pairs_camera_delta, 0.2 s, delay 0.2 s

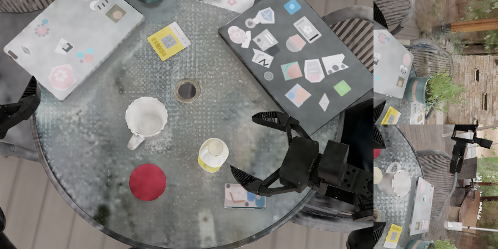R 87 29 667, -86 -33 38, 43 -88 22, 94. L -332 -110 712, 27 -83 49, 96 27 -7, 94. Camera 873, 0 -24 -97

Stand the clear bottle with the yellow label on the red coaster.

R: position x=+40 y=+33 z=+35 rotation rx=-0.2 ry=-0.5 rz=-2.2
